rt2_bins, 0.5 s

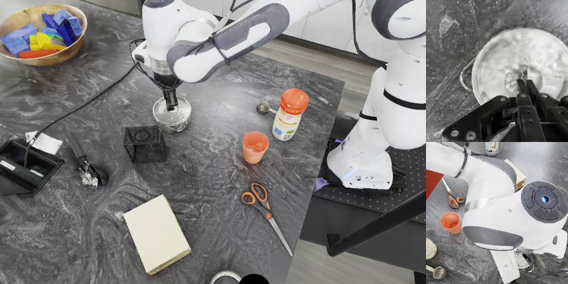R 622 74 76, 6 3 -100, -55 84 -1, 6. Camera 344 576 737, 14 -52 -84, -96 -27 0

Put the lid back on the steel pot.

0 128 128 128 128 129 127 255
